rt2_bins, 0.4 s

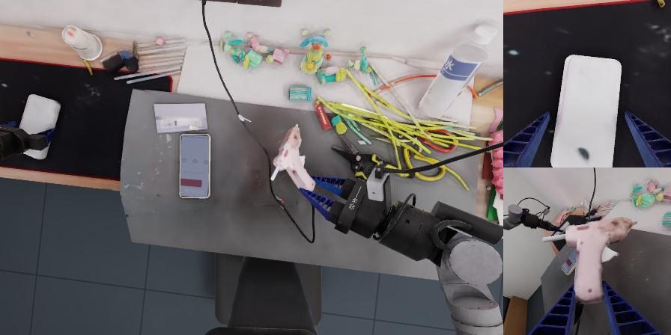R 275 -94 116, 43 86 -27, 63 -50 -59, 35. L 412 581 15, 48 -3 -87, -16 -99 -5, 100. Camera 307 -6 699, 0 5 -100, 0 -100 -5

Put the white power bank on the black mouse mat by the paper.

0 128 128 128 128 128 128 255 128 128 120 128 128 128 17
